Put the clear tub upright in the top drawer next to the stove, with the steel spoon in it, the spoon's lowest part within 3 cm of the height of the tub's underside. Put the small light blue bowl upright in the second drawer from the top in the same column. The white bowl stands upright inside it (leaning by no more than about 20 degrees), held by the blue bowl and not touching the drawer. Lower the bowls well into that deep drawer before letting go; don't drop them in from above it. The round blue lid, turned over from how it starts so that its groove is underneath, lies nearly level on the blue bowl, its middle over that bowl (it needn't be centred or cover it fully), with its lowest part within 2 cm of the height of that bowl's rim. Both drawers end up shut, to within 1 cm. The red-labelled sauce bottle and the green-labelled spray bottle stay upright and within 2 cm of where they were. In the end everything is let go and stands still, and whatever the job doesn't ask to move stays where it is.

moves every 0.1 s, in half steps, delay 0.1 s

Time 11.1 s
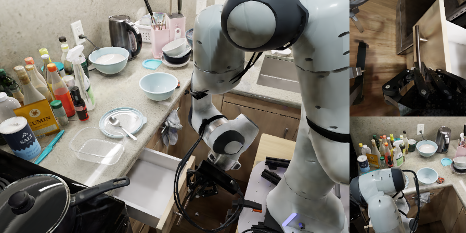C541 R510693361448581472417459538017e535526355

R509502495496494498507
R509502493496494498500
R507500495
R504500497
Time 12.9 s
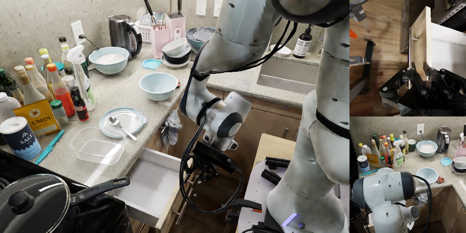C541 R510680367456584469412467534028e551516354

R500500500
R502504496
R502502496
R502502496
R501502496
R501502496
R501502496
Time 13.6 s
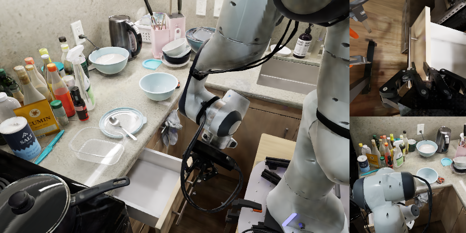C541 R510679368457585468412468534028e552515354

R503502494
R501500494
R501500494
R501498494
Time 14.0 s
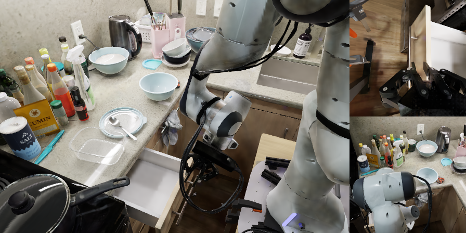C541 R510680368456585470412467534028e551515354

R499498494
R499498494
R497498496
R499498496
hold
